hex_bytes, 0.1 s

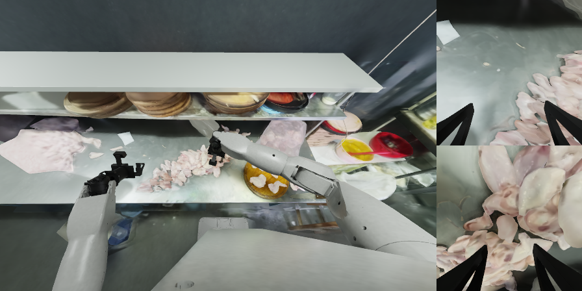R 0 717 367, 1 100 7, -96 -1 28, 57. L -460 639 261, -1 71 71, 100 1 0, 89. Base. Head 0 58. Camera 822, 1 85 52, 100 -1 0

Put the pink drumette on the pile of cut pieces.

7D47EA81980E7F380F5BB800800800800800800022800800800800800
